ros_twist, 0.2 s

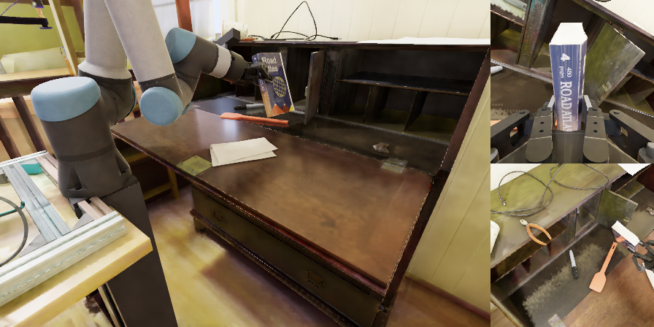R 490 -106 145, 92 -15 -37, 2 -91 42, 29. Camera -102 -600 272, 63 61 -48, 69 -72 -1

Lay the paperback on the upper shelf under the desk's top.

twist: {linear: {x: -0.111, y: -0.273, z: 0.085}, angular: {x: -0.69, y: 0.20, z: -0.19}}
gripper: {position: 0.000}
